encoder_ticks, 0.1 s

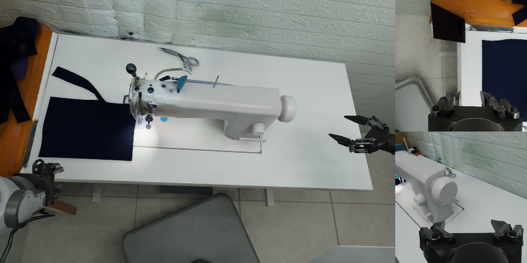R joints 83 -74 -86 115 5 -30 -78, 291 -453 198, 75 31 -59, 36 -93 -4, 89. L joints 39 -21 7 -108 -157 -4 -64, 439 307 125, 31 -14 -94, 86 -38 34, 39. Camera 211 144 865, 28 -27 -92, -39 -91 15
2988,1205,1067,3359,2100,1705,1157,89,2493,1812,2129,819,264,2002,1321,39

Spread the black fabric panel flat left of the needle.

2988,1205,1067,3359,2100,1705,1157,89,2507,1808,2112,815,270,2003,1317,40
